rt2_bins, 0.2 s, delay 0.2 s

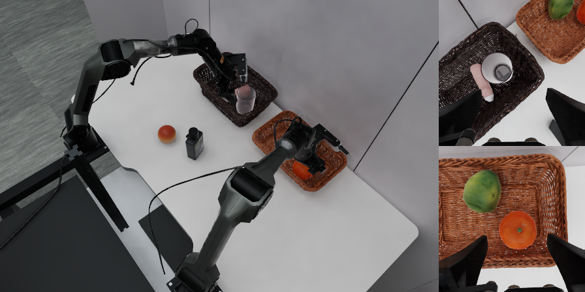R 495 -232 111, 31 -2 -95, -1 -100 2, 87. L 478 97 179, 32 -27 -91, -64 -77 1, 93. Camera -82 -496 1119, 34 40 -85, 76 -65 0

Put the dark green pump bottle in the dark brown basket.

0 128 129 128 128 128 128 30 105 126 125 128 128 113 11
